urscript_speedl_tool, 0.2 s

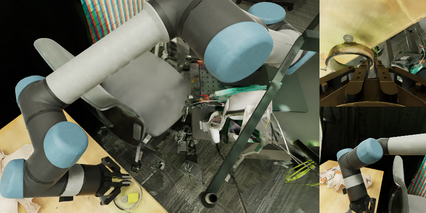R -100 648 87, 66 75 9, -9 -4 99, 8. Camera 689, 1 89 46, 100 -1 0

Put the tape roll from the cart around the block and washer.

speedl(in_tool([0.004, -0.018, 0.014, -0.03, -0.03, -0.01]), a=5)
rq_move(255)
